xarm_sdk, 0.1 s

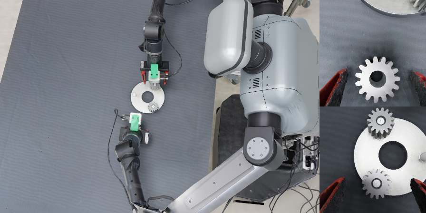R 333 -72 73, -4 50 -87, 100 9 0, 68. L 384 126 15, -2 -51 -86, -100 2 1, 67. Camera 263 444 1408, 3 -29 -96, -99 -11 0
right.set_servo_cartesian([332.6, -71.8, 73.0, -180.0, -30.1, 95.0])
right.set_gripper_position(637)
left.set_servo_cartesian([383.9, 126.1, 15.4, 179.4, -30.4, -91.0])
left.set_gripper_position(635)

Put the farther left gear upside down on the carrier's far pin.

right.set_gripper_position(634)
left.set_servo_cartesian([384.6, 125.3, 16.2, 179.9, -30.6, -91.2])
left.set_gripper_position(599)
